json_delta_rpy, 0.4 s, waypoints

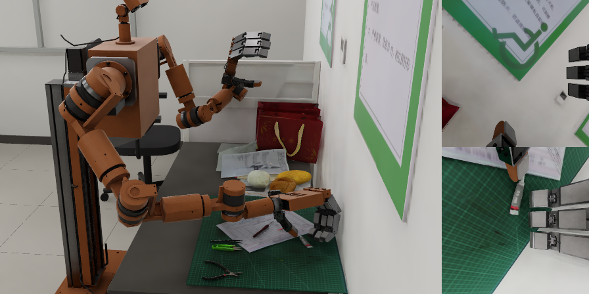R 630 -267 22, -1 -16 -99, -94 34 -4, 35, tips -135 -54 130, -134 -95 127, -112 -123 126, -90 -148 113. L 460 401 409, 93 2 -38, 38 -2 92, 121, tips -131 38 143, -217 178 106, -191 209 105, -162 233 93. Camera 517 -1776 866, -10 93 -34, 99 10 0

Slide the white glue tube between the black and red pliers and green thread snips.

{"right": {"position": {"x": -0.1, "y": 0.3, "z": -4.6}, "rotation": {"roll": -0.1, "pitch": 0.1, "yaw": 0.0}, "thumb": {"thumb_x": -0.2, "thumb_y": 0.0, "thumb_z": -0.1}, "index": {"index_x": 0.1, "index_y": 0.1, "index_z": -0.1}, "middle": {"middle_x": -0.2, "middle_y": -0.2, "middle_z": 0.0}, "ring": {"ring_x": -0.5, "ring_y": -0.4, "ring_z": 0.0}}, "left": {"position": {"x": 0.5, "y": 2.8, "z": 0.5}, "rotation": {"roll": 0.2, "pitch": 0.0, "yaw": 0.1}, "thumb": {"thumb_x": -0.5, "thumb_y": -0.5, "thumb_z": 0.1}, "index": {"index_x": 0.8, "index_y": -0.6, "index_z": 0.8}, "middle": {"middle_x": 0.7, "middle_y": -0.5, "middle_z": 0.7}, "ring": {"ring_x": 0.3, "ring_y": -0.3, "ring_z": 0.4}}}
